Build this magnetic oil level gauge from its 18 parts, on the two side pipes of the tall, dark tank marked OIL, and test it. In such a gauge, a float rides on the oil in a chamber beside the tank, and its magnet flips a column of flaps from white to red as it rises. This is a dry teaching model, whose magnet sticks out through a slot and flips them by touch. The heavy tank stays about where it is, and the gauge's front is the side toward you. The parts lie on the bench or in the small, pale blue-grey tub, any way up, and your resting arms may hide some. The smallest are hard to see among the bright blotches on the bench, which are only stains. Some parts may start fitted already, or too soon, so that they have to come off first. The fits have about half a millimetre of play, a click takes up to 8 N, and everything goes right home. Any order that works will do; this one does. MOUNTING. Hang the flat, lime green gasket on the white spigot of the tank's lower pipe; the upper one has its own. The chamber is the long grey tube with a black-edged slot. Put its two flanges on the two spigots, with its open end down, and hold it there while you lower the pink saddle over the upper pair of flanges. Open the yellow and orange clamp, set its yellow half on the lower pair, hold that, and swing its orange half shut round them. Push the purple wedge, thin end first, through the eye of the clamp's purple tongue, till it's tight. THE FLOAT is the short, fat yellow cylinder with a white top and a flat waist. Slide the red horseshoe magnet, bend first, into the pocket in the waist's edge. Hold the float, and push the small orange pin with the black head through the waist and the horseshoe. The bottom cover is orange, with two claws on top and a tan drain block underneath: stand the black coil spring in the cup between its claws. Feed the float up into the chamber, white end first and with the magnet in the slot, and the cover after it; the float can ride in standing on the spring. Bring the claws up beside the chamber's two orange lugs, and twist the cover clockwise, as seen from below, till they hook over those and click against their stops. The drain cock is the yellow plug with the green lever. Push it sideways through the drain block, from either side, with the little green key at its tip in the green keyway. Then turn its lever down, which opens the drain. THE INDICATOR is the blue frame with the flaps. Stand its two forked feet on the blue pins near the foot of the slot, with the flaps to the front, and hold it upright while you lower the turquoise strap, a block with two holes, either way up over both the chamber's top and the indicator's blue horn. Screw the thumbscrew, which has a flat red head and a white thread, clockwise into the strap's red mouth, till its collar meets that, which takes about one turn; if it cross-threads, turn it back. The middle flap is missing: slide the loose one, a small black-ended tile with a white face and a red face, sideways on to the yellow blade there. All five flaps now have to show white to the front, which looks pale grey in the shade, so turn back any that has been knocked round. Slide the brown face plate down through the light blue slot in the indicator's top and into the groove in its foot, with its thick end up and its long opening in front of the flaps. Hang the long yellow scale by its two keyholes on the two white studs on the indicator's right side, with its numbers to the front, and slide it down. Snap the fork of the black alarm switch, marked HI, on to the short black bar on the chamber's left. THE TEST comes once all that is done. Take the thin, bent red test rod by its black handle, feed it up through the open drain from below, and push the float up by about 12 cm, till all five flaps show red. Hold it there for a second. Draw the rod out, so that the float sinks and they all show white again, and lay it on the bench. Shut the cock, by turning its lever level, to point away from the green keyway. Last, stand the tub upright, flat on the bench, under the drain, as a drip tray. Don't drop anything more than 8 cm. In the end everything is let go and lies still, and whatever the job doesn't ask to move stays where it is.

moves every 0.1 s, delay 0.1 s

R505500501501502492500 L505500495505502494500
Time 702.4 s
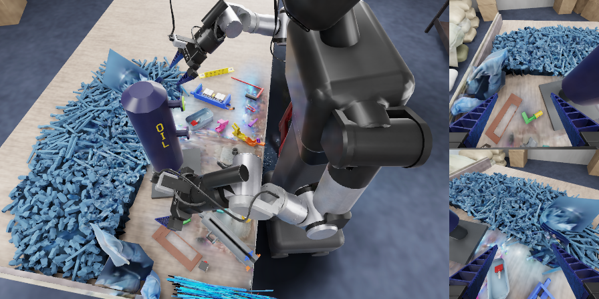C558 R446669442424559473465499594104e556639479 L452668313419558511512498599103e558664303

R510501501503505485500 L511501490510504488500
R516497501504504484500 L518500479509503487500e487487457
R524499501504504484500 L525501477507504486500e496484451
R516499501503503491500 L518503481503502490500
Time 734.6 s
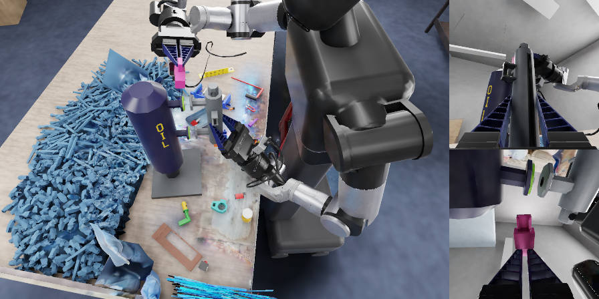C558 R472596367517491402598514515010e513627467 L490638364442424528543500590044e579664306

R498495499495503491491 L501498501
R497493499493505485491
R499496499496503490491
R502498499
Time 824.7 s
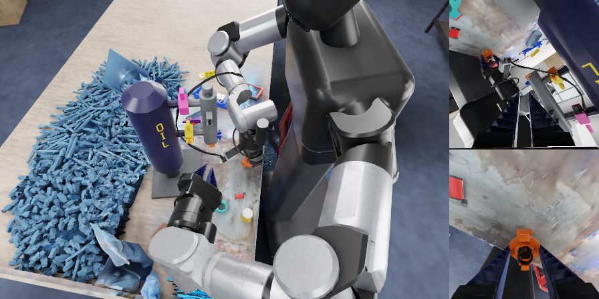C558 R522716374500600500454500589052e499631431 L487658335510544589421449535019e529593256

R495496515500485500490
R495498516500484500490
R495499516500484500490
R495499516500485500490
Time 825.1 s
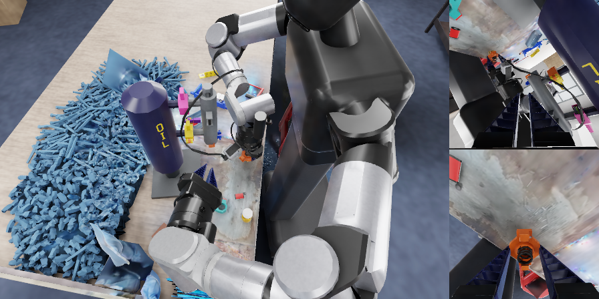C558 R521715379500600499437500578052e497627435 L487658335510544589421449535019e529593256

R496500516500485500490
R497500510500491501490
R497500508500493501490
R497500509500491500490
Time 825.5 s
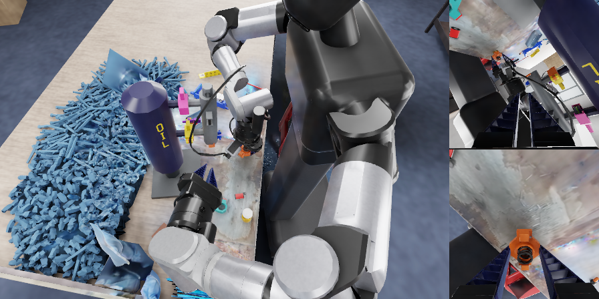C558 R519715384500600499424500566052e497624439 L487658335510544589421449535019e529593256

R497501510500491500490e502499509
R498500506500494500490e502501507
R499501504500496500490
R498502504500496500490
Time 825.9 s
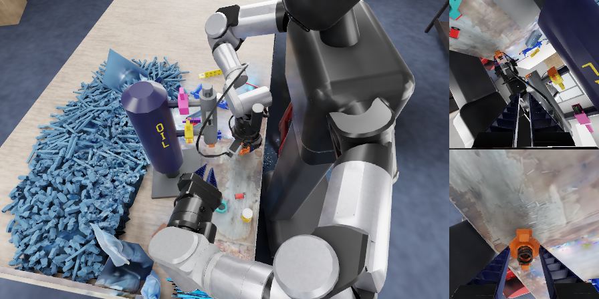C558 R518715387500600499418500557052e497624441 L487658335510544589421449535019e529593256

R499503505500496500490
R499503505500496500490
R499503504500496500490
R499502502
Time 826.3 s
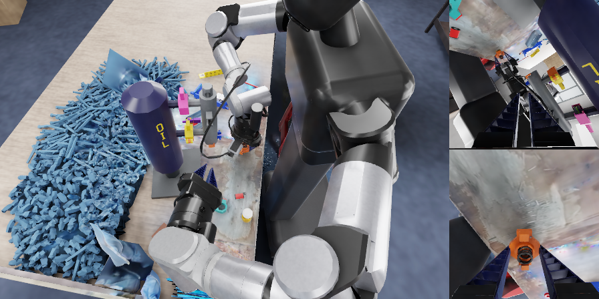C558 R517717389500600499414500551052e497623443 L487658335510544589421449535019e529593256

hold
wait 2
R500500501
hold
R500500501500500500514
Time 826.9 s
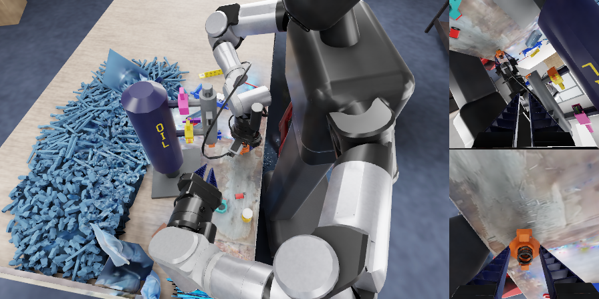C558 R517717389500600499414500550052e497623443 L487658335510544589421449535019e529593256

R500500501500500500509
R500500501500500500507
hold
hold
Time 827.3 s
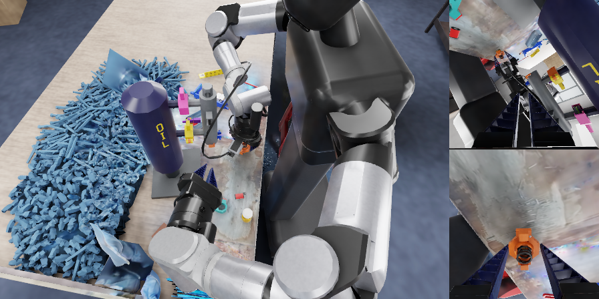C558 R517717389500600499414500551061e497622443 L487658335510544589421449535019e529593256

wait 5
R500488500
R500476500
R499474497497498500500
R499478495495496500500
R499485488490493500488
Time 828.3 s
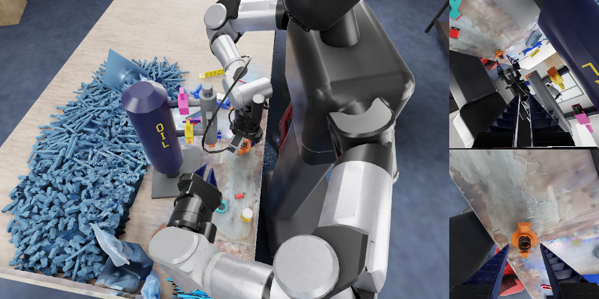C558 R517708389500600496412502548061e496618446 L487658335510544589421449535019e529593256

R498490480486490500488
R497493474485489500493
R496493469484489500500e507503514
R496494467485490500500e507507510
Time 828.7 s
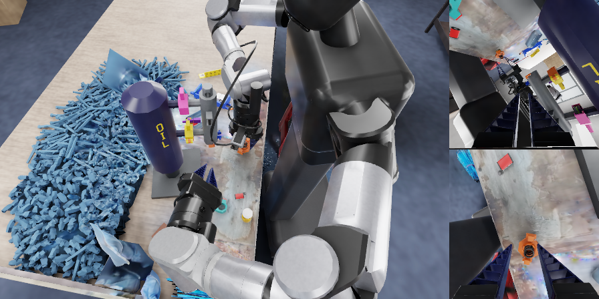C558 R516704380502597477406510534049e497616451 L487658335510544589421449535019e529593256

R495496465485491500500
R496498476490494501500
R496499478491496501500
R497499469488493501500
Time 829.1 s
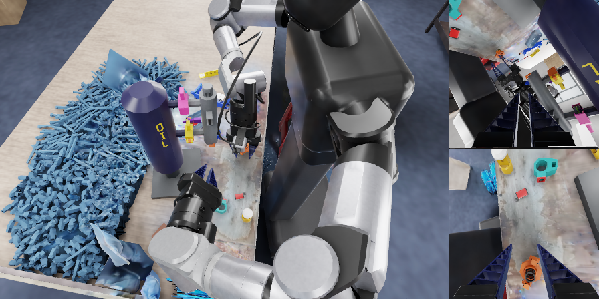C558 R515703367505592460403514520049e499618453 L487658335510544589421449535019e529593256

R498499473490495501500
R498500473490495501500
R498500467487494501500
R498501474489496500500e506514498
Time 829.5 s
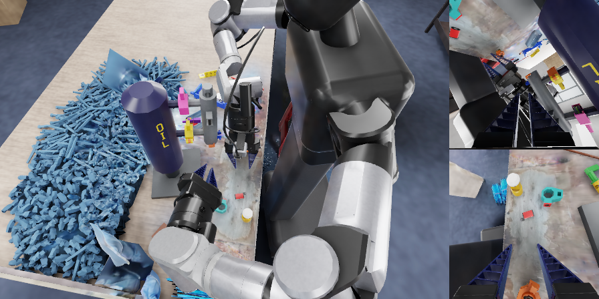C558 R514702355508584446401515508049e500621452 L487658335510544589421449535019e529593256

R500502474489496501500e508517499
R500502467485495502500
R501502476489497501500
R501505479489498501500
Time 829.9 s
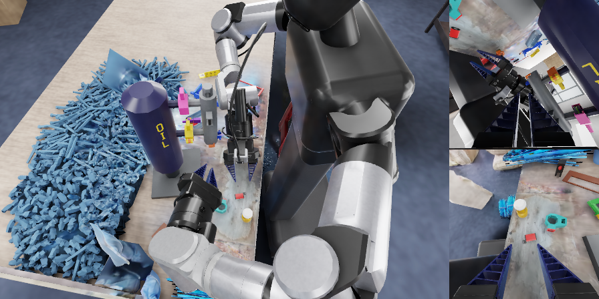C558 R514702342510572431401513499049e502628451 L487658335510544589421449535019e529593256

R502503470485496502500
R502504481491497500500
R502504485490498501500
R502503481487498503500e509515496
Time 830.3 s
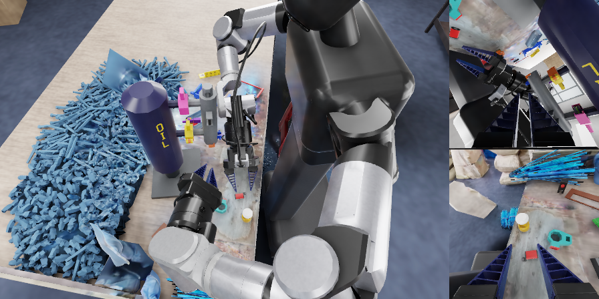C558 R514702334512560421401510492049e504631449 L487658335510544589421449535019e529593256

R504506486490499501500
R503504488489499502500
R503503488488499503500
R504505491490499502500
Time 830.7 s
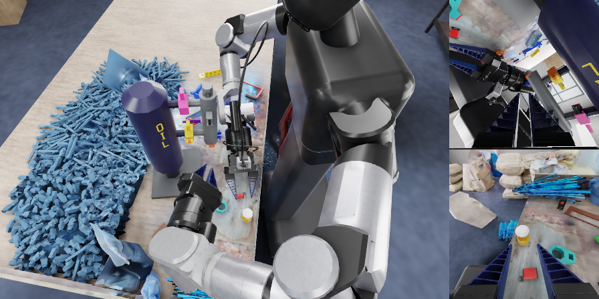C558 R515703327512545411401504488049e506635448 L487658335510544589421449535019e529593256

R503504495495499501500
R501504497498500501500
R501502494498500501500
R502502493497500500500
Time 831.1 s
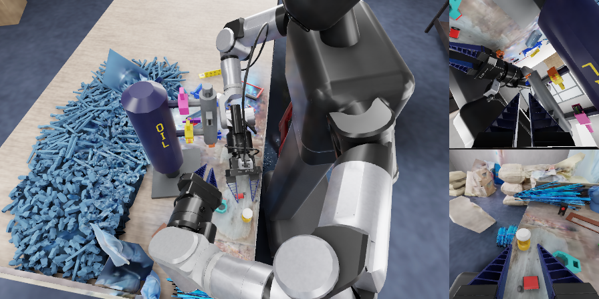C558 R516704325512538408401501487049e507637445 L487658335510544589421449535019e529593256

R502502494
R502503495498500501500
R502502494
R501502496
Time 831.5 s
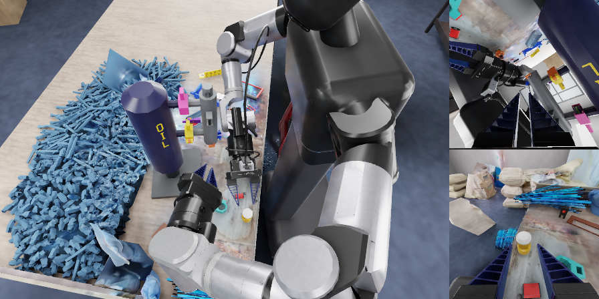C558 R517705322512535407401500487049e507639443 L487658335510544589421449535019e529593256

R500500498
hold
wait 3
R501503494499496500500
R502505489499494500500
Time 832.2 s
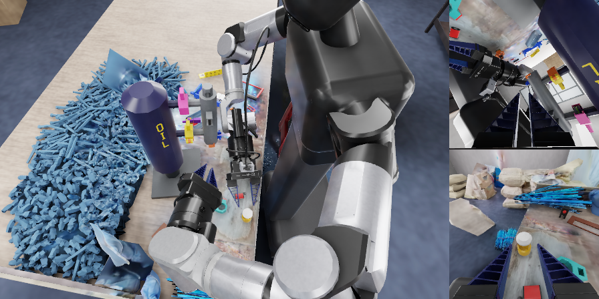C558 R517705321514533407401501486049e506638441 L487658335510544589421449535019e529593256

R500507490500494501500
R500505496501496500500
R500504497
R500503495e503505498
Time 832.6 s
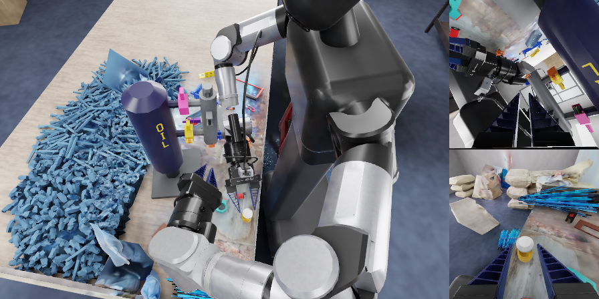C558 R517706318519534408402500480049e502635433 L487658335510544589421449535019e529593256

R502503494e505508498
R500502494
R501502494
R500502495
